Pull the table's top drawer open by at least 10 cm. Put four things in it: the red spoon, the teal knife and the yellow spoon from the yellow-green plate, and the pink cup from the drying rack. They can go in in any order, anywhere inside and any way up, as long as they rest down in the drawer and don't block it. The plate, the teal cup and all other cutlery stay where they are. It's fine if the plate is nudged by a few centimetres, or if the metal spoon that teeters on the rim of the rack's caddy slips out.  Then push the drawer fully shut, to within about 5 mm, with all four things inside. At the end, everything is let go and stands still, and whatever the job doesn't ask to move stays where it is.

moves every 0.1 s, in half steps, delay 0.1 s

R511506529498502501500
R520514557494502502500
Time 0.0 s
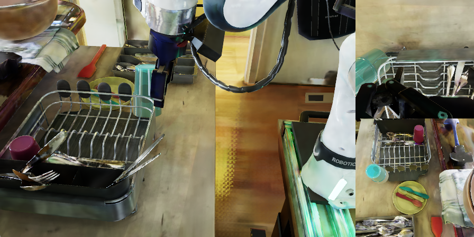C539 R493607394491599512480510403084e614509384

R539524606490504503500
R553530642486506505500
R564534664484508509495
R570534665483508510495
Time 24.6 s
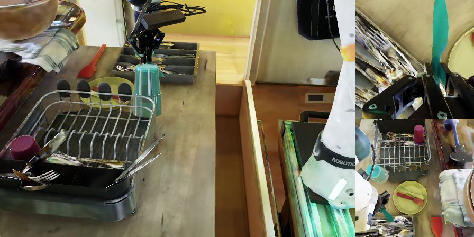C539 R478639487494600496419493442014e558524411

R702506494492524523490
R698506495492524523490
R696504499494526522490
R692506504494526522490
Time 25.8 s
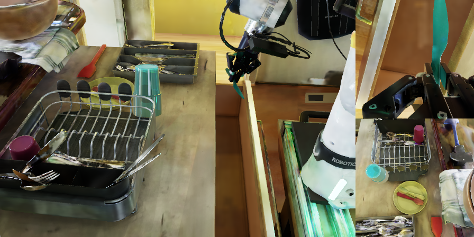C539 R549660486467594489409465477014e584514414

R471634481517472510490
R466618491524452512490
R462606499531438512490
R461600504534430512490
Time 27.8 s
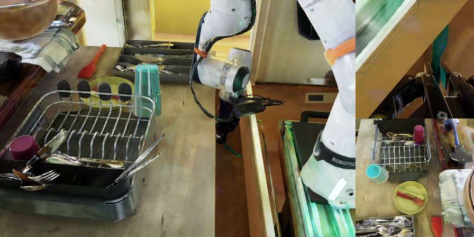C539 R541712466487596475422475443014e547546432

R501508512
R502506506
hold
hold
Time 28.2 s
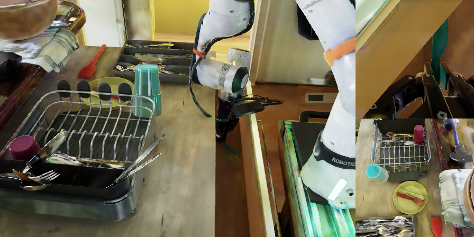C539 R541713468488597477421477443014e546547432

hold
hold
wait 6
R499498498500500500514
R499498498500500500511
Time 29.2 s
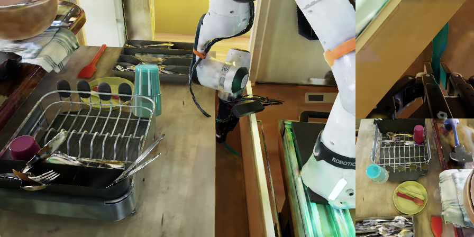C539 R541713468488597477421477443014e546548432

R501480504504488509511
R501464512509476518500
R499432526518460531500
R498404534525450544500
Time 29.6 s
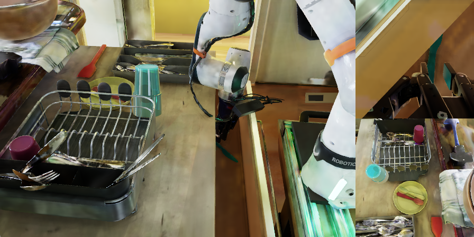C539 R541712470487597478427476436025e548546432

R505378541525456544500
R513364540523464538500
R519358538515480524500
R521358532510488513500
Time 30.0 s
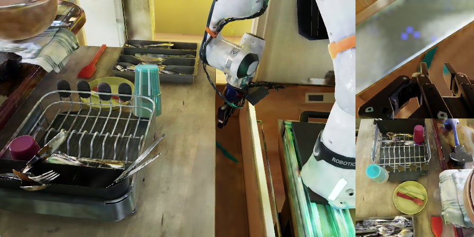C539 R542699478476596486446475420025e557536432

R522360526501500502500
R518364521496510495500
R509360516494512492500
R498356511495512494500
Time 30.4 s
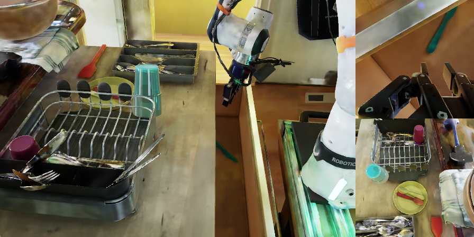C539 R546680487478597490446480418025e568524425

R482342506496508495500
R472330503496504498500
R440336493497502500500
R409346485499500498500
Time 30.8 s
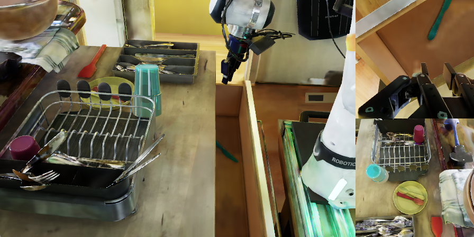C539 R544659493484598492443484419025e578516415

R370380472499498496500
R344412464500498493500
R329444458500496490500
R322464458500496487500
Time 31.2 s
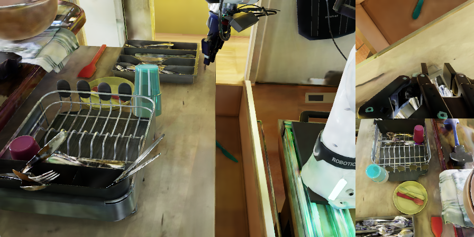C539 R524640489485599495443487419025e585511408

R321480464499496486500
R321490471500496483500
R322504478500496483500
R322516482501496482500
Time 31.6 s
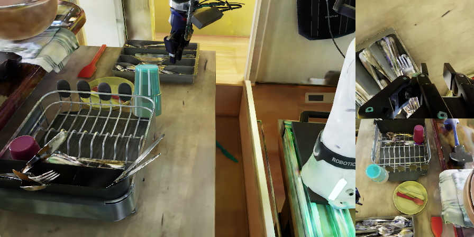C539 R495634481488599497445491417025e575514407

R322534485501498482500
R323548487501498482500
R327568489501498484500
R331582494501496484500
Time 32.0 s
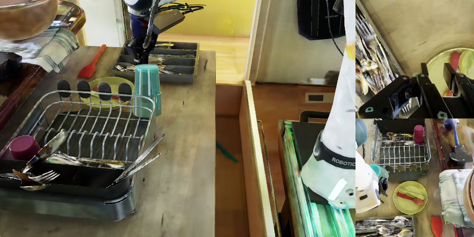C539 R468637476493600499446495416025e558523408

R359594498499498486500
R381602501500498487500
R416598505498500491500
R442592506497500492500
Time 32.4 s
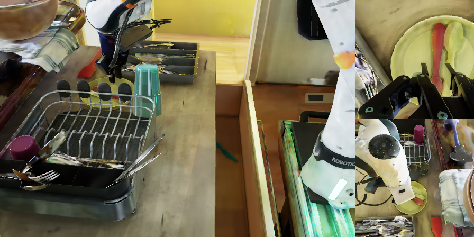C539 R448649473497600501447499415025e542537410

R468562507495500494500
R483534508495500496500
R492512506493500498500
R498502504493502498500
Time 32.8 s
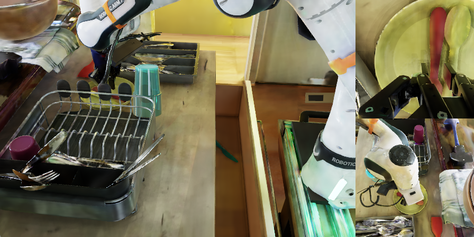C539 R442659474499600503447502415025e536546411

R501500502493502498500
R504504499492502496500
R502506499493500498500
R499508498494500499500
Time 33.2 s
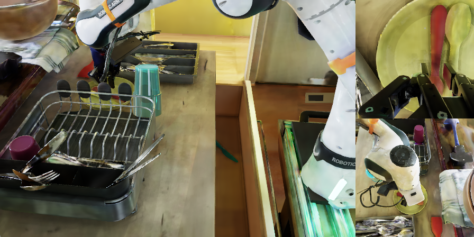C539 R442658474500600502447501415025e536547412

R499506498
R499504498
hold
hold
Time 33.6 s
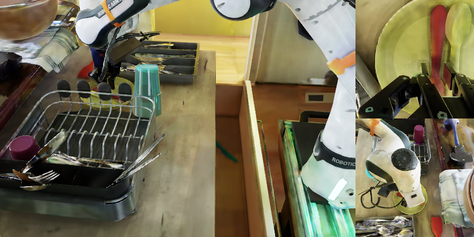C539 R442659474500600500446500416025e535548413

hold
hold
hold
hold
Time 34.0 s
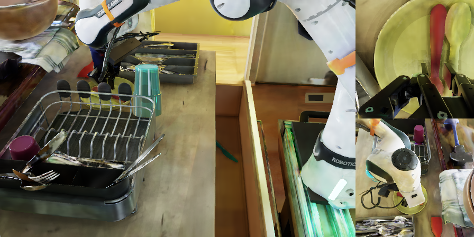C539 R442659474500600500447500415025e535548413

R501508502
R500518503500496500500
R500528503
R497536502
R495530504
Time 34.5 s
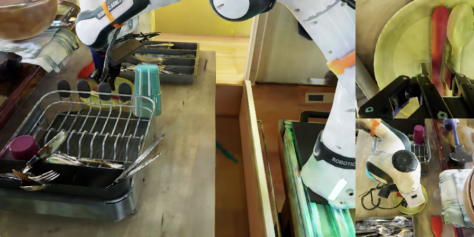C539 R442661474501600499448500414025e535549413

R491520504
R489510506
R491510504
R494510505502500503475
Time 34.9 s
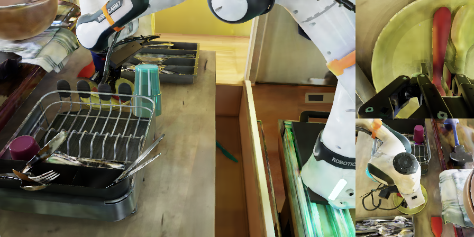C539 R443663474501600499449500414025e534550414

R494510505502500503475
R495510504502500503477
R496512501501500502485
R497490500501500502485
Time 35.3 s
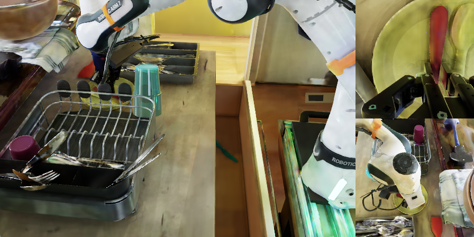C539 R442662474501600499449499414015e534550414

R498470501501500502485
R498446501
R500422500
R504430499
R513446498
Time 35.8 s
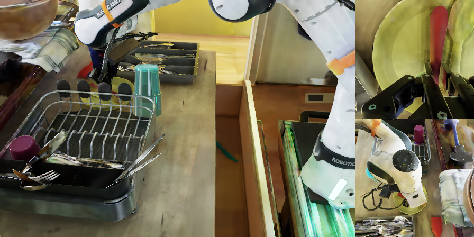C539 R440658475498600500449499414015e535549414

R519466496
R522480496500502493490
R522484496500502493490
R519484498
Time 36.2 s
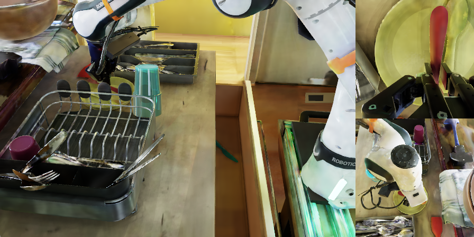C539 R440654475498600499449498414015e536547414

R514486499
R510490500
R506496498
R506502498
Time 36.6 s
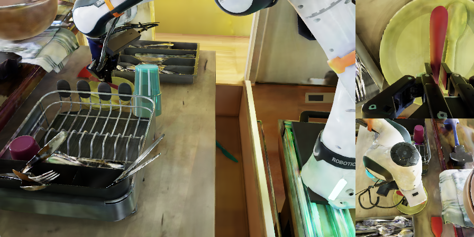C539 R441652475500600499449499414015e537546414

R505504496
R503504498
hold
hold
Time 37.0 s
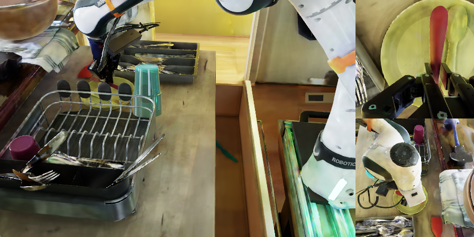C539 R442653474501600499448499415015e537546413

R496498501
R496500501
hold
hold
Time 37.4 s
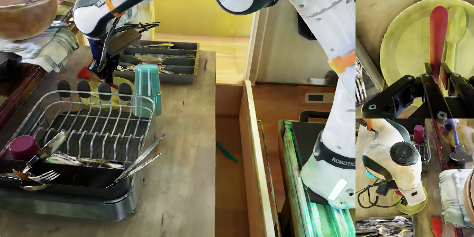C539 R442652474501600499448500415015e537545413

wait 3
R500468503
R502434503
R543410511498508504490
R586398516495516506490
R647424523490528507490
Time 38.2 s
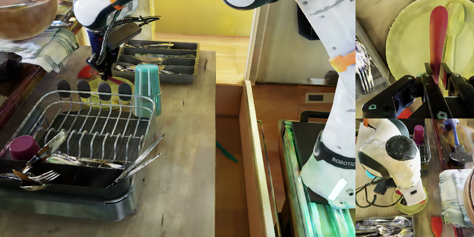C539 R443645477498600501446500416015e540541413

R688452525487534510490
R707482521485538514490
R714498513484540515490
R710504504485540516490
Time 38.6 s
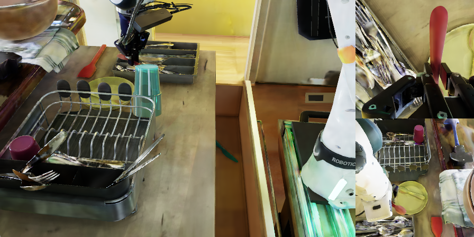C539 R468638485496600498433496426015e554527412

R704502500486538518490
R699502496487536520490
R698502498488534521490
R694502500490534520490
